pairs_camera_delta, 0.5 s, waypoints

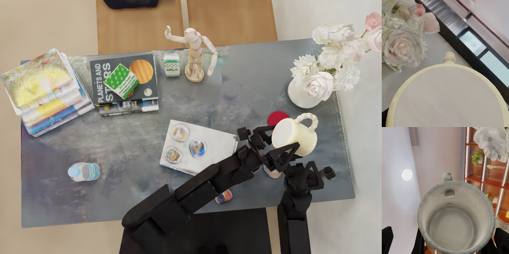R 307 74 770, -11 -85 -51, -12 -50 86, 99. L 262 25 750, 78 -56 -27, 9 54 -84, 87. Camera 1002, 0 -16 -99

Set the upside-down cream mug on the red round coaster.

R: position x=+44 y=+7 z=-11 rotation rx=-3.1 ry=+0.3 rz=+0.3 grip=+1 | L: position x=+1 y=-5 z=+27 rotation rx=+3.1 ry=-12.9 rz=+2.3 grip=-42
